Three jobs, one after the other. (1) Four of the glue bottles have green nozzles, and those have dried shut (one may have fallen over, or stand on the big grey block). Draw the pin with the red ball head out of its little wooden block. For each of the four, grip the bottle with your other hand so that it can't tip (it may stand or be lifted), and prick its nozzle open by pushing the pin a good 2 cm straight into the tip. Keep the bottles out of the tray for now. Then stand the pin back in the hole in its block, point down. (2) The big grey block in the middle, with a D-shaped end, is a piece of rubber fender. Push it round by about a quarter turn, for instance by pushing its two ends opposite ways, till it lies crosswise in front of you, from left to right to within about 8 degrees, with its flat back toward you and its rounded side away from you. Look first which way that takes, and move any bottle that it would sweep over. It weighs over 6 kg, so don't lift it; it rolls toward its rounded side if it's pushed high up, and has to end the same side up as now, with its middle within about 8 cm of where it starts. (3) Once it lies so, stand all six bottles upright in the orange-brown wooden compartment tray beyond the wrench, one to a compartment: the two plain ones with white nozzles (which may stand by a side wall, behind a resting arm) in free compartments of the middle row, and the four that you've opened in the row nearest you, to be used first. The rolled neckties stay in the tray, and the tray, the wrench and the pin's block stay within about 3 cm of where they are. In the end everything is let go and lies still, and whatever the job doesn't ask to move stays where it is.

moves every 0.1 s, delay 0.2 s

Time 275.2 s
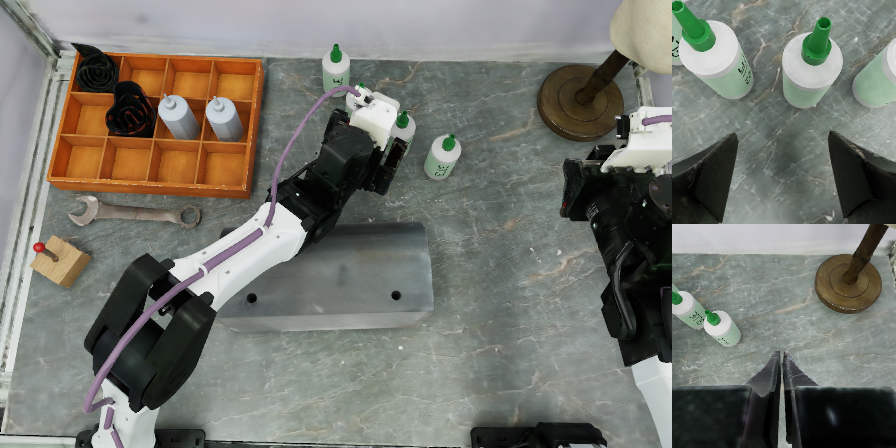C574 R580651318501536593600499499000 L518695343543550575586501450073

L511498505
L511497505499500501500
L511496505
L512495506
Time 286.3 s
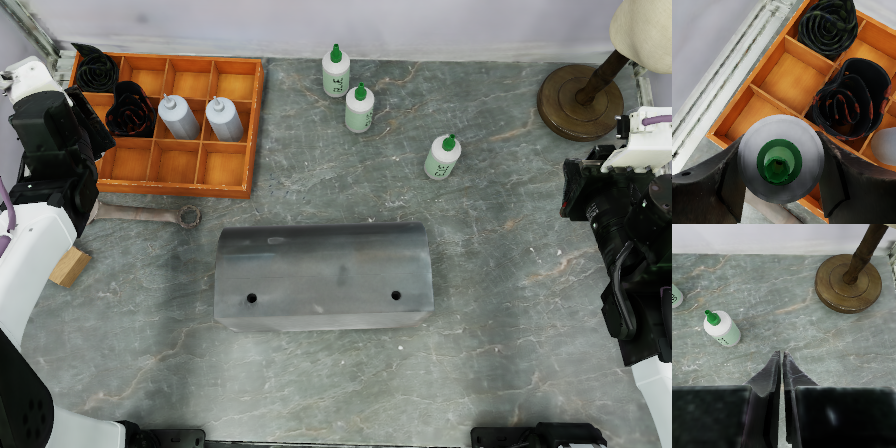C574 R580651318501536593600499499000 L394680346453550573585502553050

L480500511507493500490
L490499512508495501490
L496498513510497501490
L497501512510497501490
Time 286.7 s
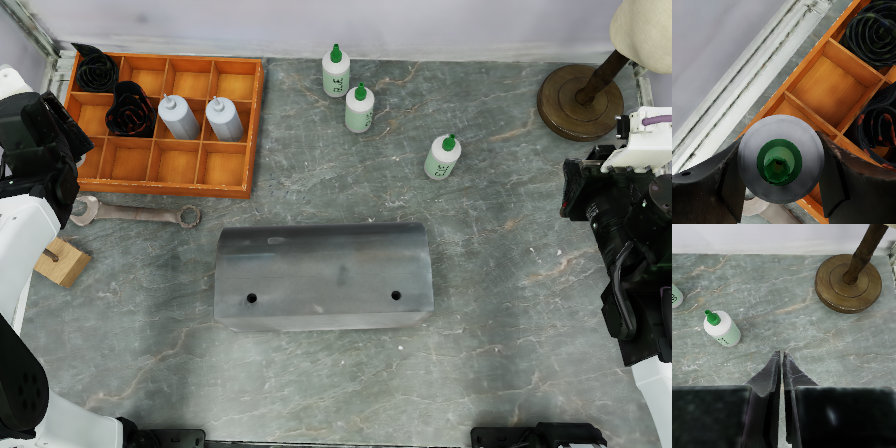C574 R580651318501536593600499499000 L385687345449553568581503559050

L498505510509497501490
L497505510509497501490
L497503511509497502490
L497501511510497502490
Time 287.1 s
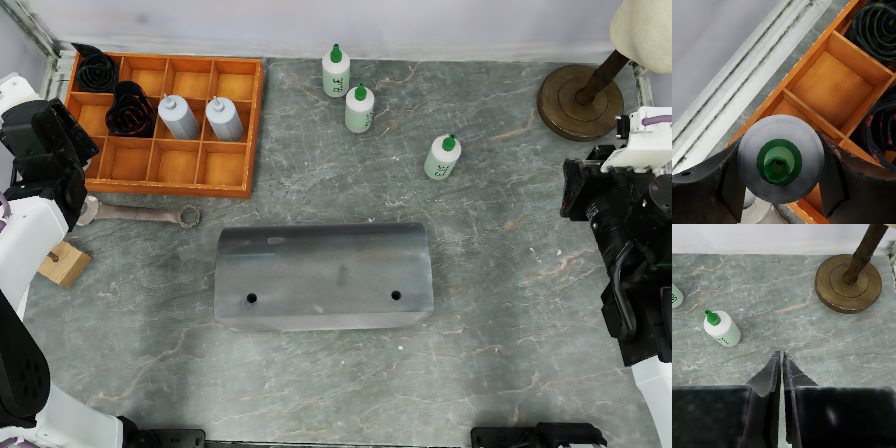C574 R580651318501536593600499499000 L385693345449553568581503559050

L497500512510497502490
L497499510508497502490
L498497508507498501490
L498495507506497501490
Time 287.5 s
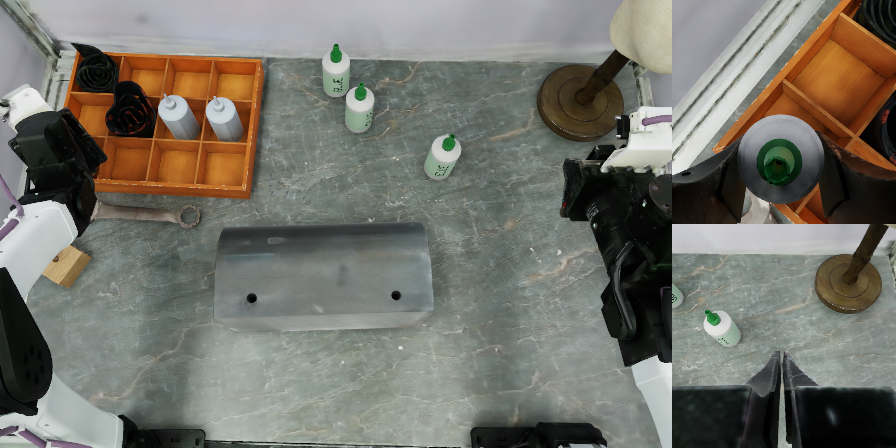C574 R580651318501536593600499499000 L385699345449553568581502559050

L498493506506497501490
L498494507506497501490
L498495506505498501490
L498498505504498501490
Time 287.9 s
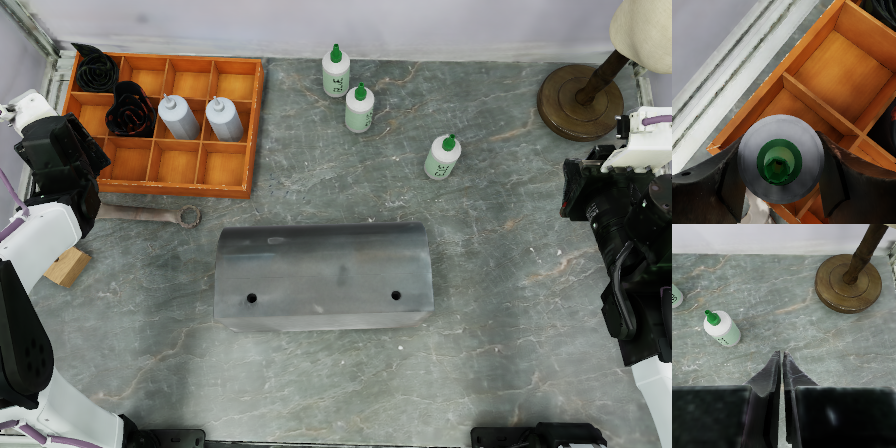C574 R580651318501536593600499499000 L385702345449553567581503559050

L499500503503498501490
L499500503503498501490
L499500502503498501490
L499500502502498501490
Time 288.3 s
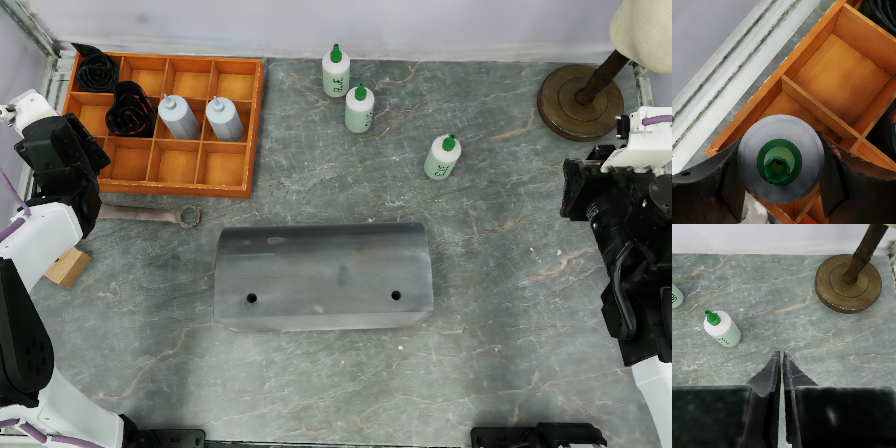C574 R580651318501536593600499499000 L385702345449552568581502559050

L499500502502498501490
L499499502502498500490
L499500501502498500490
hold
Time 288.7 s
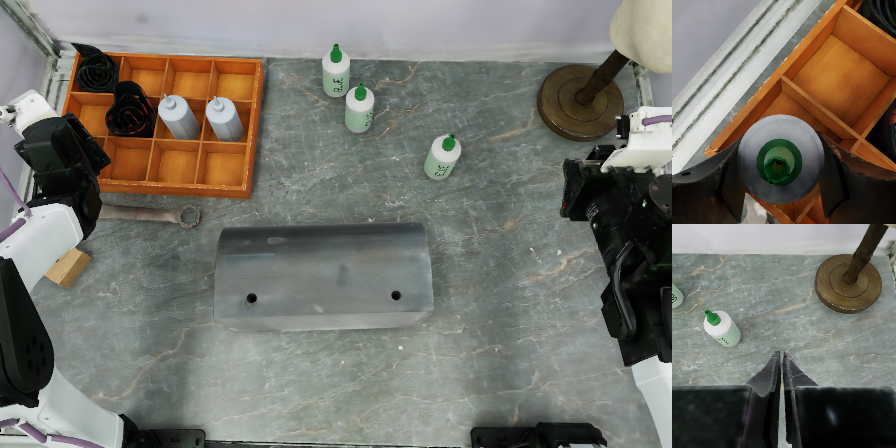C574 R580651318501536593600499499000 L385702346449552569581502559050

hold
hold
hold
hold
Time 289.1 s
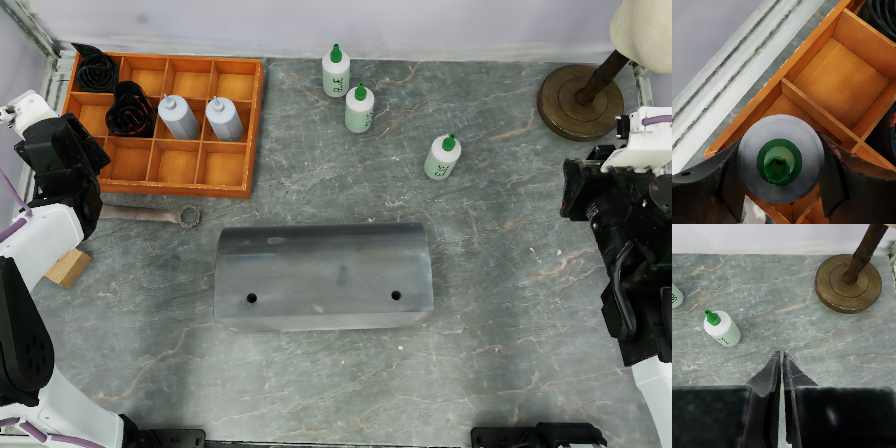C574 R580651318501536593600499499000 L385702346448551569580501560050

hold
hold
L500500500499500501514
L501500500499500501512
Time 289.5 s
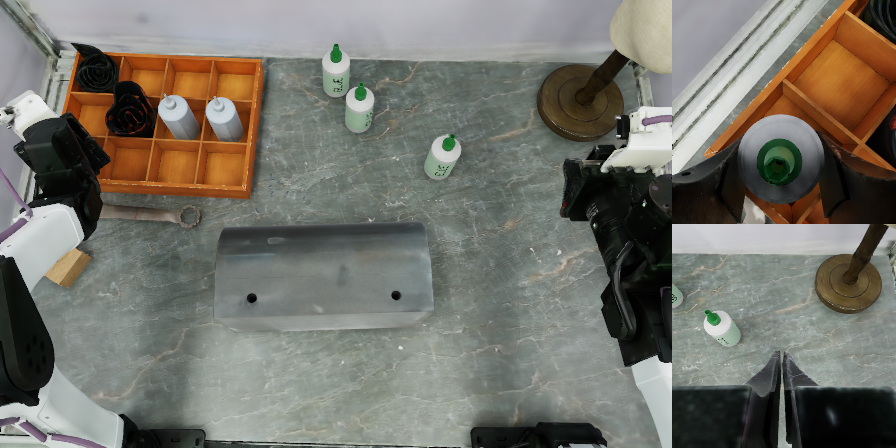C574 R580651318501536593600499499000 L385702346447550569580500561050

L500500500499500501511
hold
L502499501
L502499501
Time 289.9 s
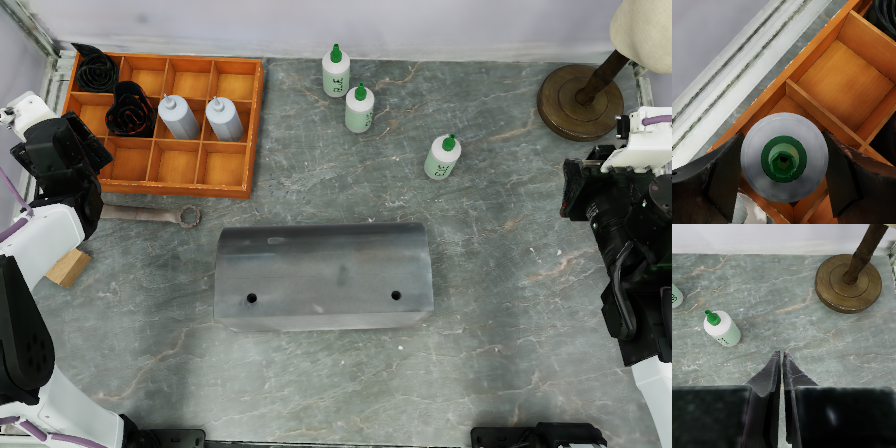C574 R580651318501536593600499499000 L384702346446550568579501562061

L508490493
L513481485
L518471477
L520460471
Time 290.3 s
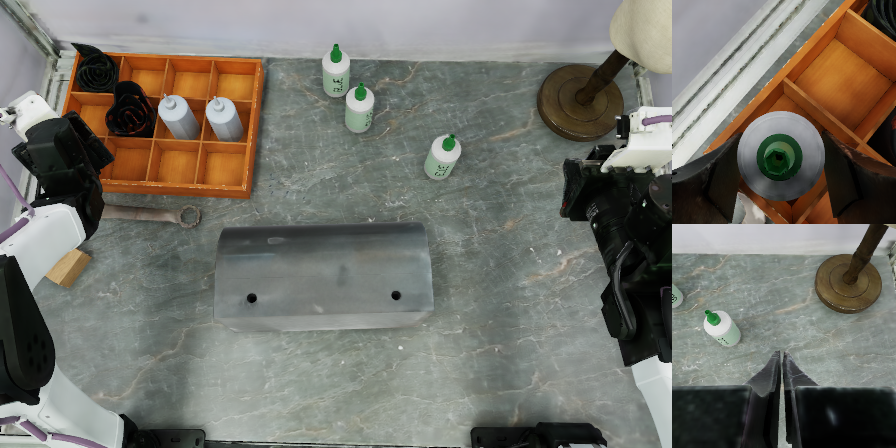C574 R580651318501536593600499499000 L385702345447550568579501561061

L529454472501501499517
L539455473501503499517
L547472481500506499512
L548489487498508499500
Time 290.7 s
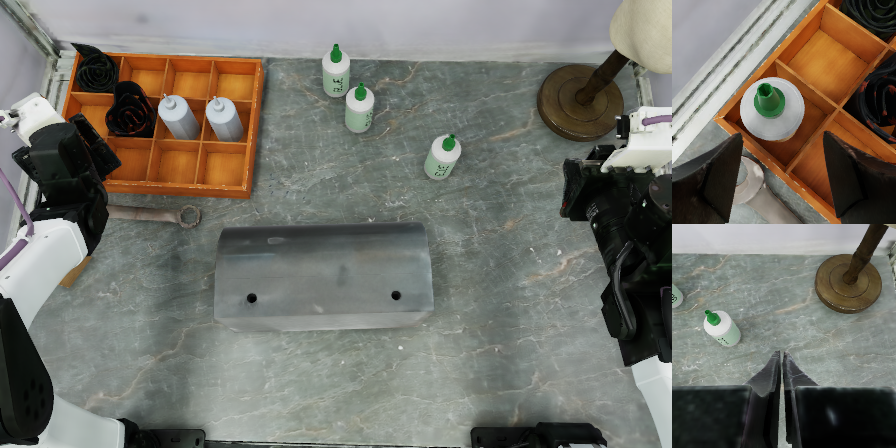C574 R580651318501536593600499499000 L393692340448549570581501559071

L545503492497509499500
L529507493496506499500
L529505496498506499500
L532504499499507499500
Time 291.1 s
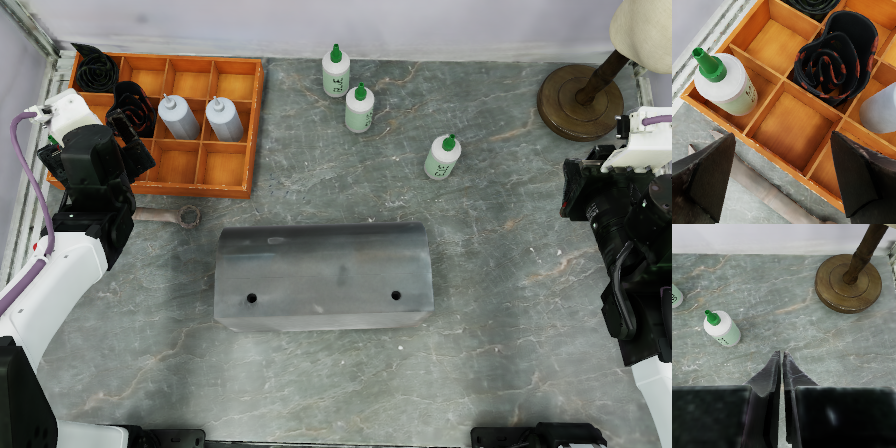C574 R580651318501536593600499499000 L411687338457549576588501548077

L540506501499509499500
L533506501499507499500
L532507502499507499500
L532507504499507499500
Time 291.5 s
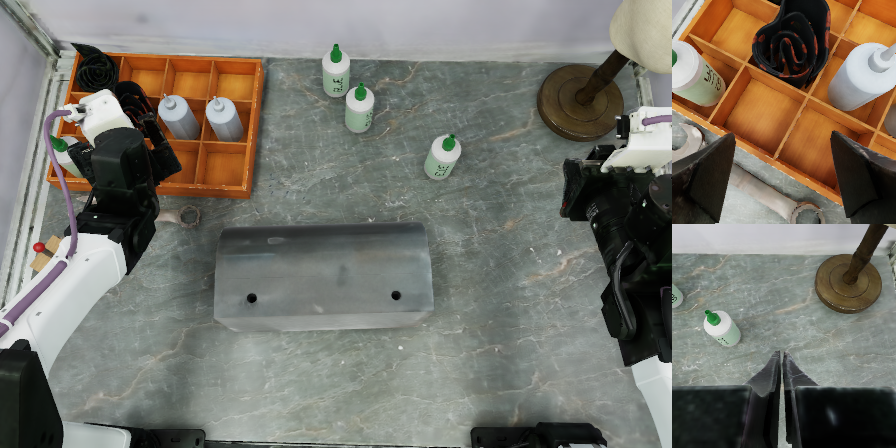C574 R580651318501536593600499499000 L421688339464549579591502541077

L540505507499509499500
L534502507500508499500
L535497510501508498500
L536492511502509497500
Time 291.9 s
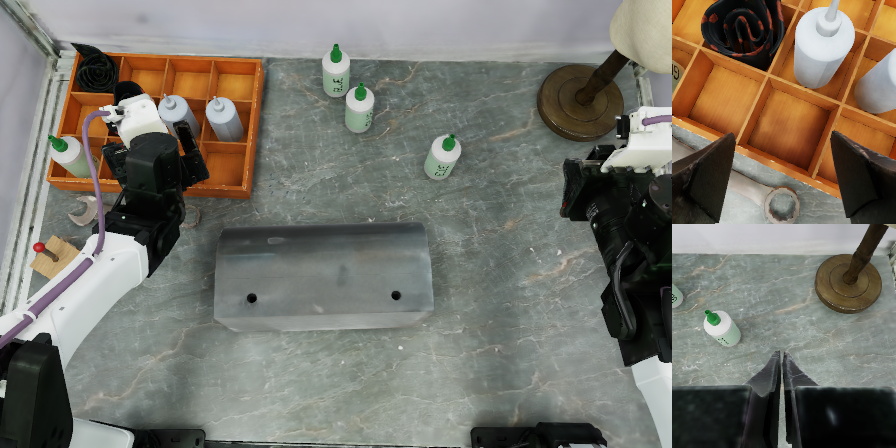C574 R580651318501536593600499499000 L433693338472552580595504531077

L544491513502511497500
L537493511501510497500
L539495509500511497500
L539495508499511498500
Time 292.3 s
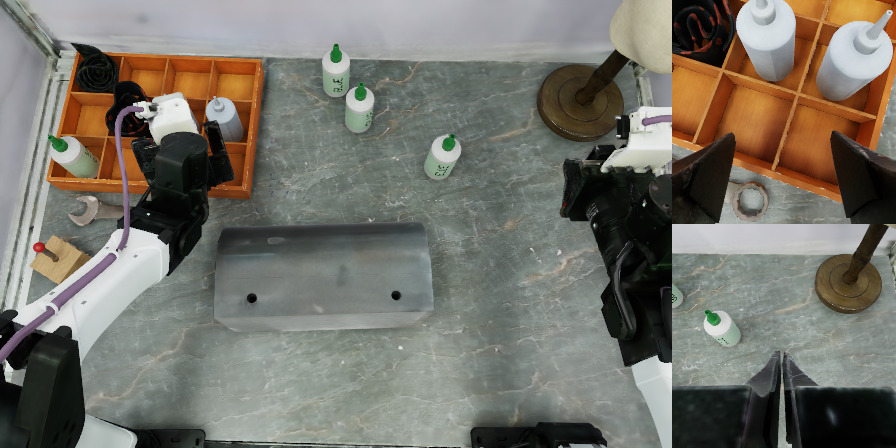C574 R580651318501536593600499499000 L445692340480552583597503522077

L546495509498513498500
L540495507498511498500
L539497506497512499500
L538499506497511499500
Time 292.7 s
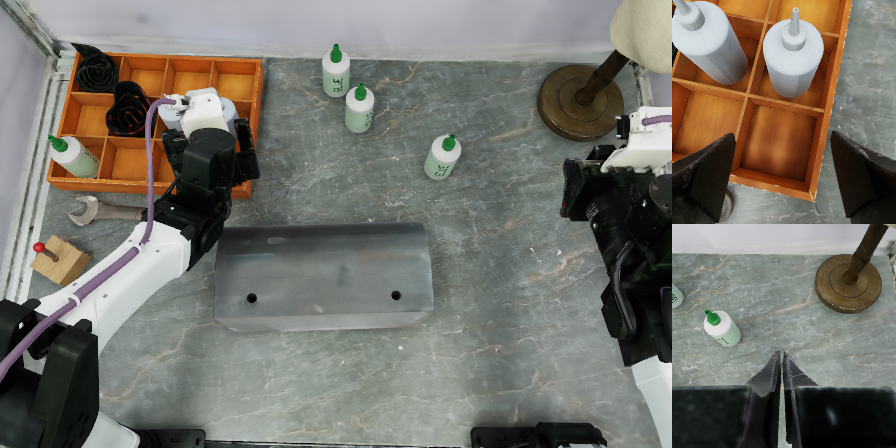C574 R580651318501536593600499499000 L457692343489552585599501512077

L544499508497513500500
L538499506497511500500
L538499506498511500500
L538499508498511500500
